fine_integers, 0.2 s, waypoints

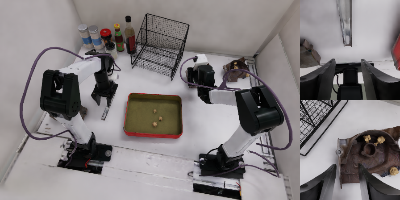R 429 -176 90, 90 14 -42, 21 -97 11, 40. L 226 269 80, -14 0 -99, -15 -99 2, 45. Camera -171 22 826, 50 3 -86, 8 -100 2
42918,-17585,8996,-26089,-3692,-16814,4029,22582,26945,7971,31148,-2398,-2229,4528

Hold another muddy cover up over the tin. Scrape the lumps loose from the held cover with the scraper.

42941,-17607,8952,-26134,-3707,-16820,4020,22854,27068,7580,31297,-2511,-2346,4442
